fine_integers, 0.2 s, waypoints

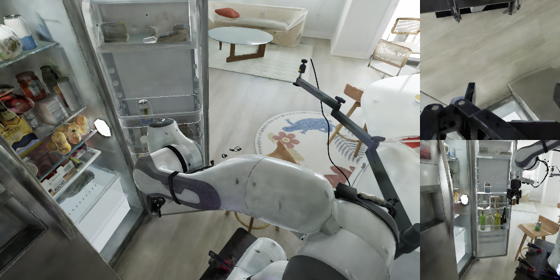R 342 -42 1073, -7 13 -99, 18 98 12, 88. Camera -34 215 1778, 46 -59 -67, -79 -61 0
34204,-4233,107251,-2640,-30385,-1931,8760

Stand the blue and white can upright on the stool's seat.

36940,-5685,108660,-3215,-30955,-1536,8760
